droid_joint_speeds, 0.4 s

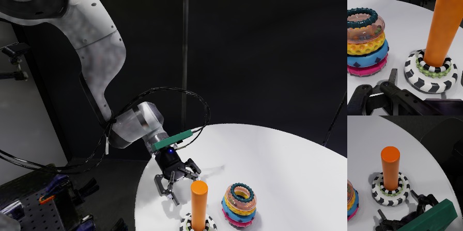R joints 2 37 -10 -124 -75 118 -23, 461 -271 69, -14 -89 -43, -99 15 1, 88. Camera 196 -486 533, 60 65 -47, 73 -69 -1

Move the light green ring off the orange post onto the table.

[0.01, -0.03, -0.02, -0.11, -0.04, 0.02, 0.09, 0.00]
